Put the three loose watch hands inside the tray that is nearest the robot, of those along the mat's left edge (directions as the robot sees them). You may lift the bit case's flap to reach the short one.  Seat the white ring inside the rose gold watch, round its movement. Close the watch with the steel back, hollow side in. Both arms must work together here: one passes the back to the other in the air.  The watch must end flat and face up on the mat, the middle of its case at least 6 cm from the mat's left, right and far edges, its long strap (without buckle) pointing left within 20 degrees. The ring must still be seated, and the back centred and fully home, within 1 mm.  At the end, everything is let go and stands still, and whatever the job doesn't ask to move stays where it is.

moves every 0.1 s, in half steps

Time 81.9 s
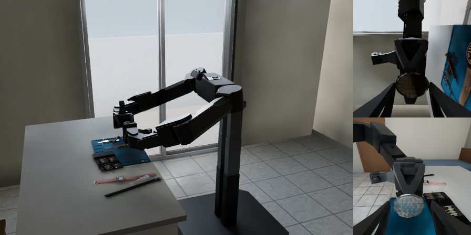C520 R434667670533499406406500467062e449660782 L434667671467500594500600500048e507630591

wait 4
R500500500500500500495
R500500500500500500495
R500500500500500500495
R500500500500500500495
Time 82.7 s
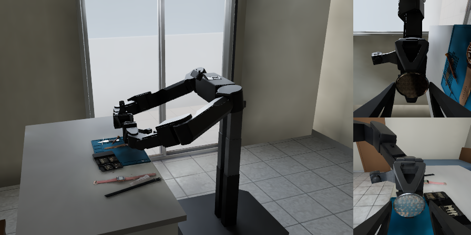C520 R434667670533499406406500467056e449660782 L434667671467500594500600500048e507630591

R500500500500500500495
R500500500500500500495
R500500500500500500495
R498498499500500500495
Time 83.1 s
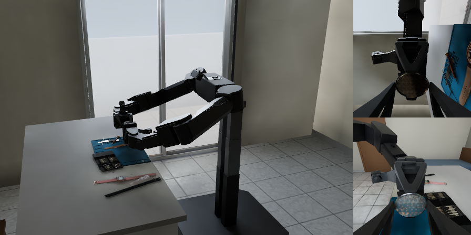C520 R434667670533499406406500466048e449660782 L434667671467500594500600500048e507630591

R498500499500500500495
R498498499500500500495
R497500501500500500495
R497498501500500500507
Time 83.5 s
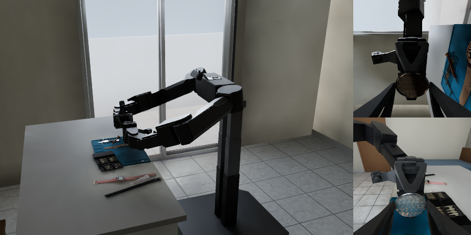C520 R434667670533499406406500466048e449660782 L434667671467500594500600500048e507630591

hold
hold
hold
L501500503500500500514
